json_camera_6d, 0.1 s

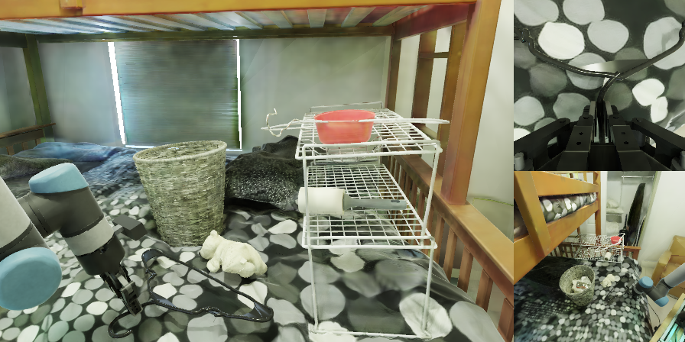R -245 264 691, 31 87 38, 67 8 -74, 8. Camera 511, -1 -95 -30
{"arm": {"position": [-0.245, 0.264, 0.691], "rotation": [0.673, -0.480, 0.562, 0.673, 0.082, -0.735], "gripper": 0.008}}

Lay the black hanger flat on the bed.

{"arm": {"position": [-0.247, 0.284, 0.696], "rotation": [0.674, -0.476, 0.565, 0.673, 0.082, -0.735], "gripper": 0.003}}
